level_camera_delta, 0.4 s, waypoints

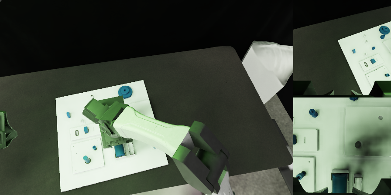R -101 773 262, -9 96 25, 97 3 25, 48. L -406 618 240, 13 72 68, 99 -2 -16, 35. Camera 827, 0 86 51, 100 0 0

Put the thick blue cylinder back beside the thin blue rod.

R498512496497499497501 L499502500499500499499
